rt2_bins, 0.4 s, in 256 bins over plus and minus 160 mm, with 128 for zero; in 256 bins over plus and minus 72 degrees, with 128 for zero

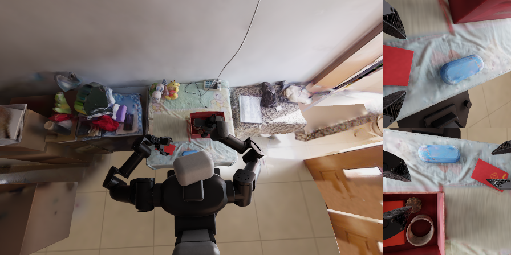R 408 -80 169, -1 34 -94, 100 1 0, 46. L 317 167 66, -12 -50 -86, -97 25 -1, 90. Camera 55 -6 1349, 32 0 -95, -5 -100 -2

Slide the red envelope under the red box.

0 128 128 128 128 128 128 132 151 196 113 128 128 114 0
